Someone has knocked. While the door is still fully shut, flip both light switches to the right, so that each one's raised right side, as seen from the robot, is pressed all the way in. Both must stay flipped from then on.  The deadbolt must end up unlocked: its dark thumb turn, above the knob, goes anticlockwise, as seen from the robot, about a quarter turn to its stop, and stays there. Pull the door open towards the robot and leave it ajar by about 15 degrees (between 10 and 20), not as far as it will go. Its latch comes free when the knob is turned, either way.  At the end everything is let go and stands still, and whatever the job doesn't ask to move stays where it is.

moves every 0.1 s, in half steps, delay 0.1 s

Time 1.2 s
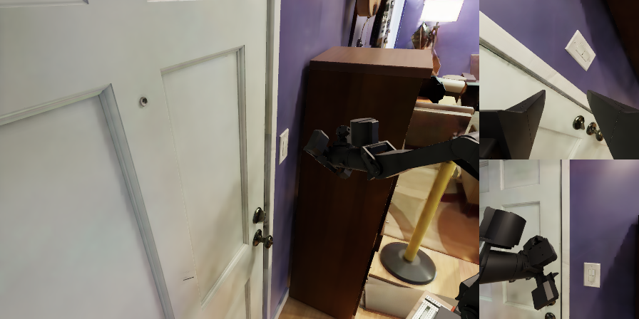C529 R548603447446532578562578511044

R506550618487510563495
R506546609485504566487
R505542601484500568500
R501538594487500552493
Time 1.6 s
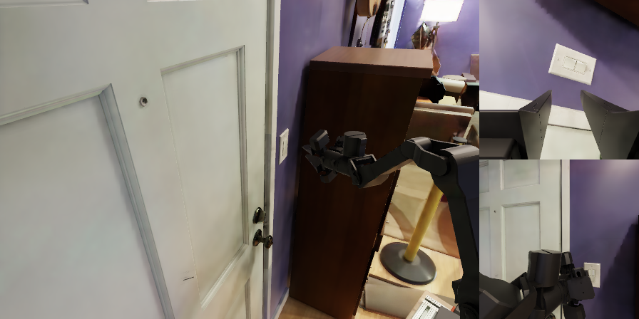C529 R551612470439514578522598499026

R497536594492502534500
R484522581496502520500
R478514568495502516500
R477504545495502512500
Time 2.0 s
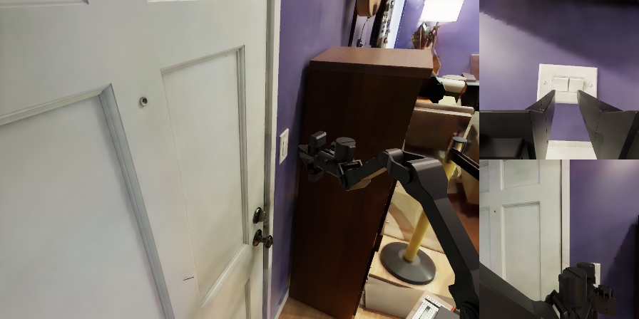C529 R549618486438506579503600494027

R482500529497500509500
R489500512
R495498504
R500498500
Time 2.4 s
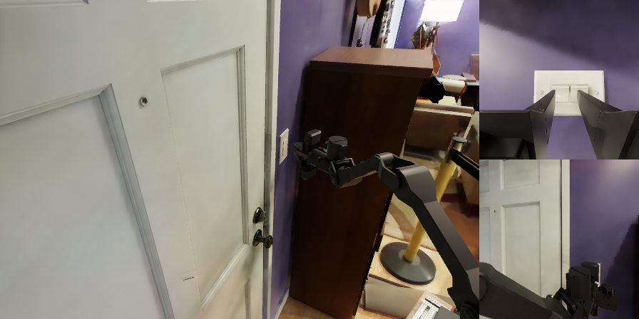C529 R547618490438505579499600493027

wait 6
R497500503
R496504506
R494504508
R496504508
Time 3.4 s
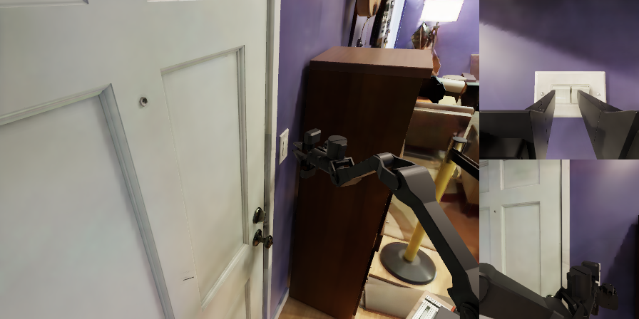C529 R546618491438505579499600493027

R494506508
R499506509
R496506508
R496506508
